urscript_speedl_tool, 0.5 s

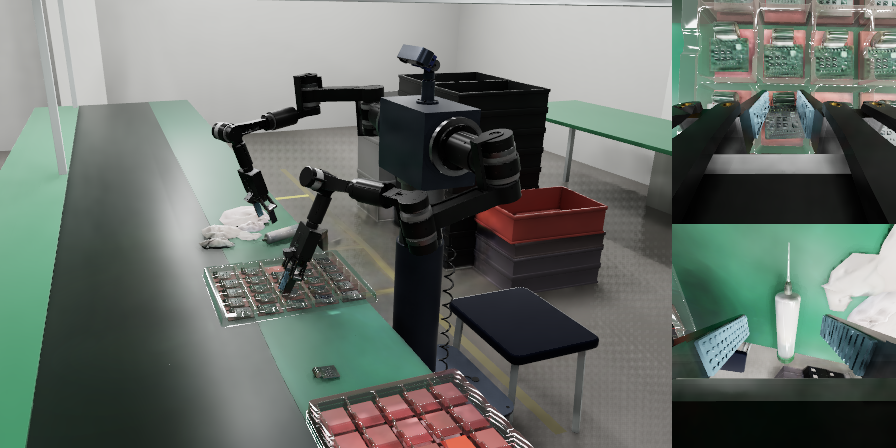R -249 755 2124, 26 94 22, -64 0 77, 78. L -155 829 1701, -39 91 -15, -36 0 93, 33. Camera 859, 0 34 94, 100 0 0

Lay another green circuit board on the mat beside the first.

speedl(in_tool([0.000, 0.000, 0.000, 0.00, 0.00, 0.00]), a=5) # right
rq_move(13) # right
speedl(in_tool([0.001, 0.001, -0.001, 0.02, 0.00, 0.00]), a=5) # left
rq_move(199) # left
